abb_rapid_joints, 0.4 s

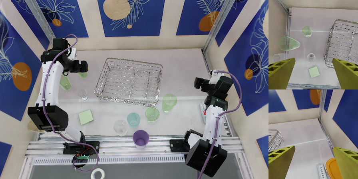R joints -28 52 40 -16 -14 -6, 303 -419 218, 87 -18 -46, -21 -98 -2, 93. L joints 3 91 99 -70 2 2, 372 319 262, 48 0 -88, 3 -100 1, 92. Camera -191 -7 950, 52 0 -85, -2 -100 -1
T_ROB_R: MoveAbsJ [-27.7,52.2,40.4,-16.1,-14.5,-6.0], vmax, fine, tool0;
T_ROB_R: g_MoveTo 93.0;
T_ROB_L: MoveAbsJ [3.3,90.7,99.0,-69.7,1.6,2.1], vmax, fine, tool0;
T_ROB_L: g_MoveTo 91.8;

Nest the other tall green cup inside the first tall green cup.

T_ROB_R: MoveAbsJ [-28.2,51.9,42.2,-16.9,-15.7,-7.0], vmax, fine, tool0;
T_ROB_L: MoveAbsJ [-19.9,87.5,97.2,-67.6,0.0,-4.9], vmax, fine, tool0;
T_ROB_L: g_MoveTo 93.0;
